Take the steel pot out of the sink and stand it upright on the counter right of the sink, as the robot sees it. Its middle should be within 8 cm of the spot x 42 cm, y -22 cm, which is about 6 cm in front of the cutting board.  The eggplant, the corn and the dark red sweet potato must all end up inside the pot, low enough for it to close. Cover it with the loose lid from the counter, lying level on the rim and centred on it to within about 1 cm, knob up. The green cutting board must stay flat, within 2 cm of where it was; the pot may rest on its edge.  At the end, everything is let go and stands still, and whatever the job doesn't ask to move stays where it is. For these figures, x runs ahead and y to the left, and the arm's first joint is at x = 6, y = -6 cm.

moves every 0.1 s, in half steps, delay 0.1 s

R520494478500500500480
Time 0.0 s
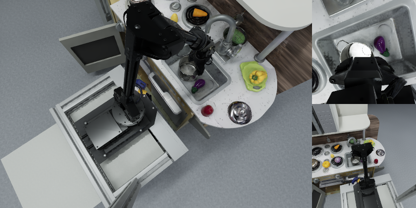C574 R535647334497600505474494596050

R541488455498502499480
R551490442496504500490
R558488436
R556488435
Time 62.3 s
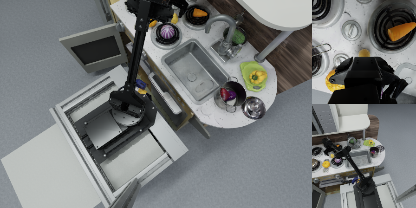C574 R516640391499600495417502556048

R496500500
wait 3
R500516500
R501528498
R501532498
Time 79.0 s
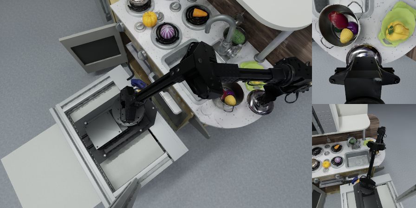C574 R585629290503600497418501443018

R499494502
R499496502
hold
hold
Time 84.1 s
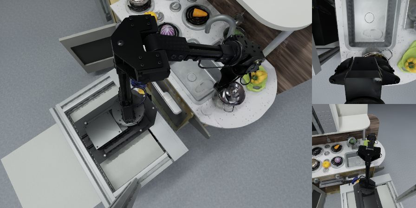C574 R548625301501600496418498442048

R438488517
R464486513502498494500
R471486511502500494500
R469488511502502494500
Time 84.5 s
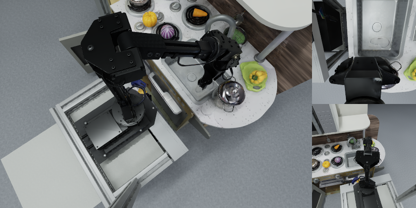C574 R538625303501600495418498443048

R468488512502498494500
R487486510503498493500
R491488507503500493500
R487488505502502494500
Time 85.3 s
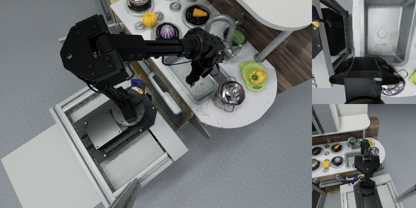C574 R530625306501600495418498442048

R491488507502500494500
R494488504502500494500
R499490502502500494500
R504490502502500494500
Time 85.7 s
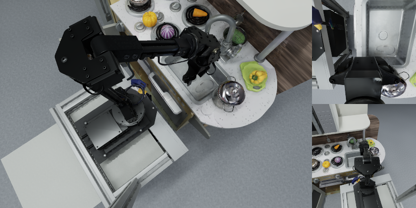C574 R528625306501600495419498442048

R504490502502500494500
R504490502502500494500
R506488502502500494500
R504492502
R503494499
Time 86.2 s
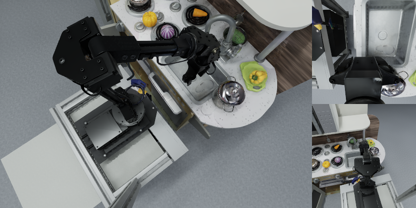C574 R528624306502600496419499442048

R504496500
hold
hold
hold
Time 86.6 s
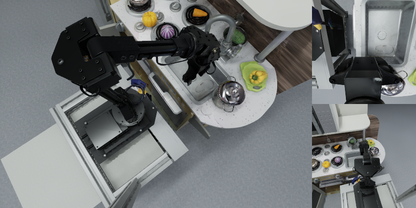C574 R528624306503600496419500442048

hold
hold
hold
hold
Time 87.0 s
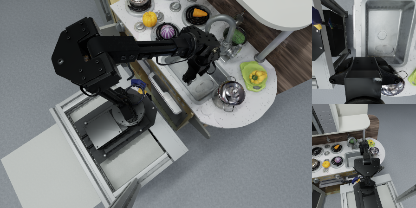C574 R528624306503600496419500442048

hold
hold
hold
hold
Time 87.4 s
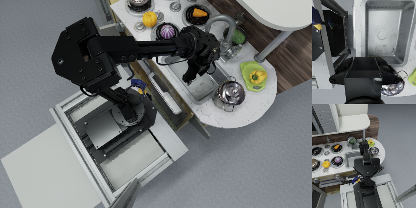C574 R528624306503600496419500442048

hold
hold
hold
hold
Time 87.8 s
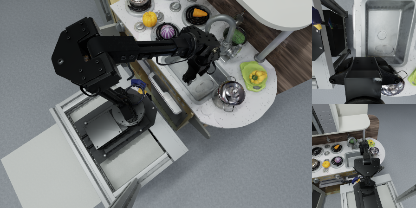C574 R528624306503600496419500442048

done
